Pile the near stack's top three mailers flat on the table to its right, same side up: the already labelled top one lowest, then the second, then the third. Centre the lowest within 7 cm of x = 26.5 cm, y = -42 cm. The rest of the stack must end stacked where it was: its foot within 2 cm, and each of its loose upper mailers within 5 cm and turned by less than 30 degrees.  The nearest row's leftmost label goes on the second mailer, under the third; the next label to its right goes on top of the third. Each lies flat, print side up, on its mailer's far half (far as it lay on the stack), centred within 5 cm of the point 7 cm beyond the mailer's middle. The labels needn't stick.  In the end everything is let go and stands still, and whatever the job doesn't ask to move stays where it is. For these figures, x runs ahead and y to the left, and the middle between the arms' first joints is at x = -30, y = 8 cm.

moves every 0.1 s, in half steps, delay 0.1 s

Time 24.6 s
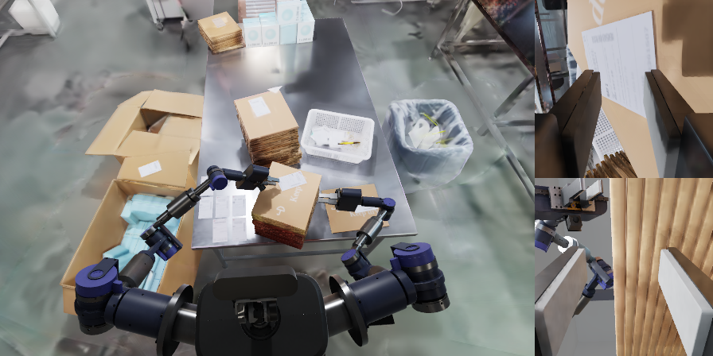C559 R551798404401502511501600495037e576787328 L500788421582554517447584491021e375768349

L417516533506498461490
L423518529503498462493
L428518525501498465495
L456520503502500479496e507532459
L481524484498500490500e511528463
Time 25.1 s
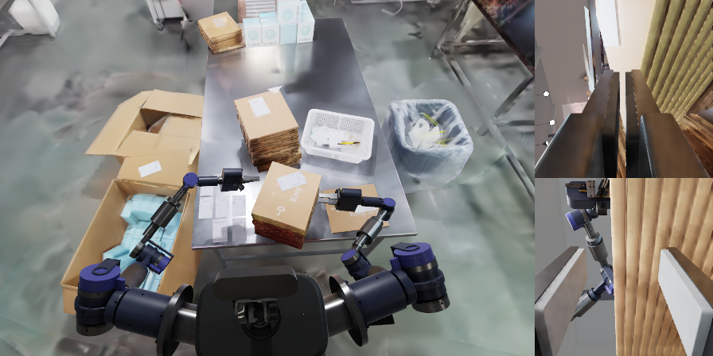C559 R551798404401502511501600495037e576787328 L480792428595525519476597497001e364778336

L508516479
L523506485
L515500492
L504500497
hold
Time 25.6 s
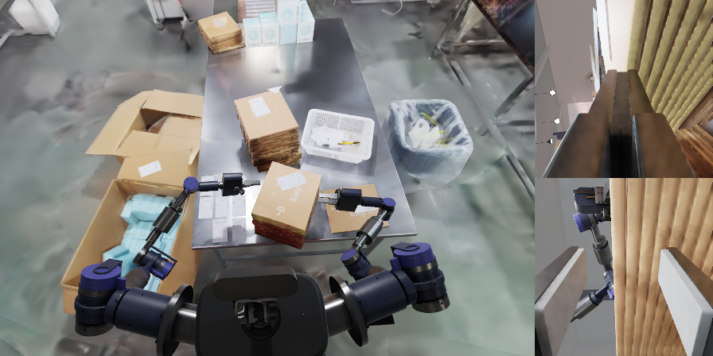C559 R551798404401502511501600495037e576787328 L482795424596521519479598496000e367782332

hold
R499496502 L508504497
R499490502 L513506495
R500494500 L522502491
L530500488
L536500486
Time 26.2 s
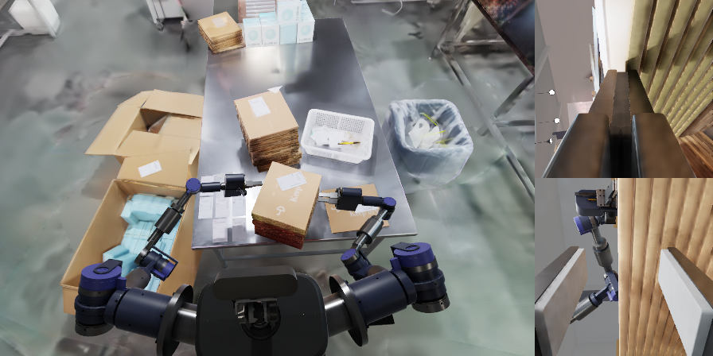C559 R551797405401502511501600496037e576787329 L485795423596522519479598496000e369782331

L538500485e529510490
L536500486e528510489
L533500487
L519500494
L504500497
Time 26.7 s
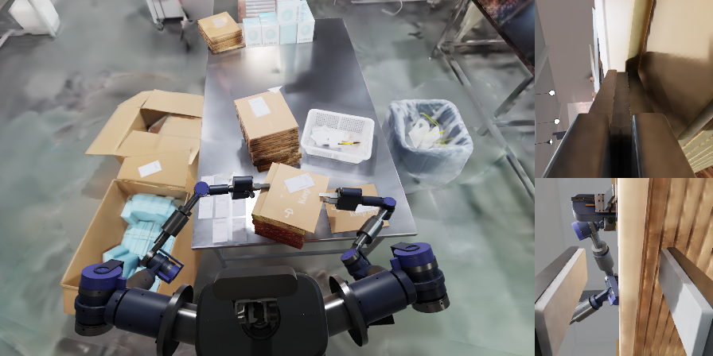C559 R551797405401502511501600496037e576787329 L494796420596522519479598496000e374784330

hold
hold
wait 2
R500500500499502502483 L486498506
R500500500499502502483 L470496512
R500500500500500500484 L467494513
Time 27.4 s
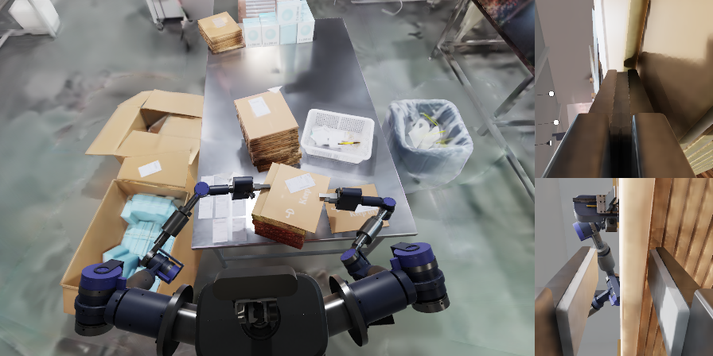C559 R551797404401501511501600495024e575787329 L493796420596522518479598496000e374784330

R500500500500500500488 L470494512
R500500500500500500487 L483498507
R500500500500500500489 L495498502
R500500500500500500491
R500500500500500500491
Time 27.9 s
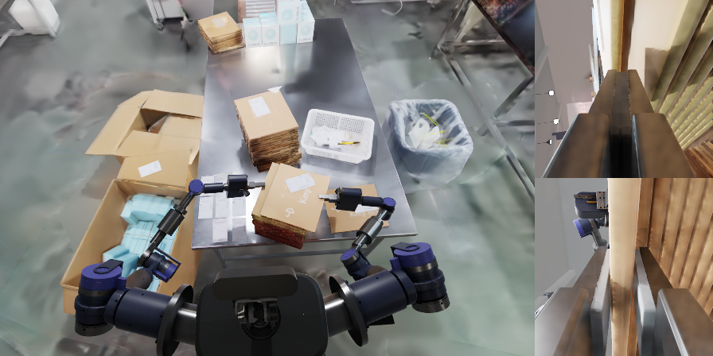C559 R551797404401501511501600495010e575787329 L487795422596522519478598496000e371783330

R500500500500500500492
R500488500502500501491
R500474500506500501491
R500472500506500501492
R500472500506500501492
R500484500
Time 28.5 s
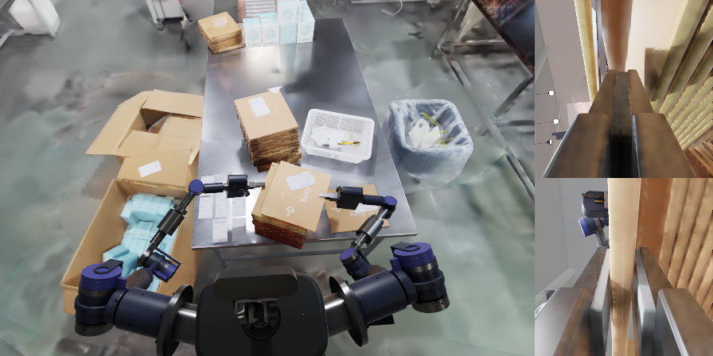C559 R551792404401501511501600499010e574786329 L487795422596522519478598496000e371783330

hold
hold
hold
R526500497500506500492 L478500509
R553500492500510500492 L454500517
R586500488500516500492 L441512502499492502514
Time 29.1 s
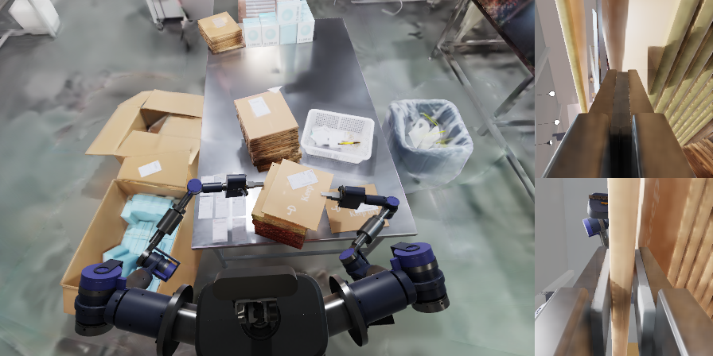C559 R554790404401500514500600500010e575787329 L484795423596522518479598496000e369784329

R612498485500522500492 L439522484498486504507
R623498484500524500492 L440544446497478505505
R629498483500526500492 L442560418496468509508e450548351
R630498484500528500492 L443570403495466511513e463544329
R630498484498526499492 L442570400497466510511
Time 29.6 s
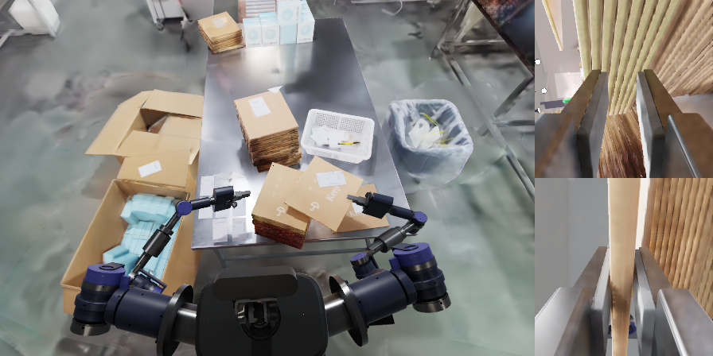C559 R585790400406499535499600500010e587790326 L468804412589527537475596489018e358790305

R630498484498526499492 L442570400495466511514
R630498485501528498492 L441574402493466510512
R623506484501530498492 L438574408495466511514
R617512484500532500492 L436576408491466509512
R579540483500536500492 L431578413489466508516
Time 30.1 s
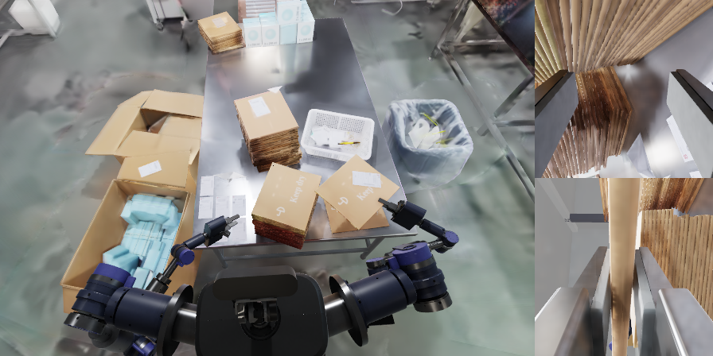C559 R619790396419500558500600500010e599792322 L452822387569537562472593476047e363793258

R545566484500540500492 L429580418489468508514
R503594486499544502492 L428582425489470508518e541450389
R470612488499546502492 L422582431489470508515e537450411
R456622490496542503492 L431580442493474505514
R455624491497538501492 L441580451496476503510
